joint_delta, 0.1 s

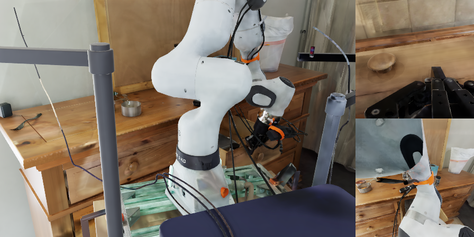R joints -35 40 -16 -127 68 149 -125, 320 -363 -145, 25 21 -94, -27 95 14, 0. Camera -741 288 506, 88 -27 -38, -29 -96 0

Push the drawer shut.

R478533556561573466495499
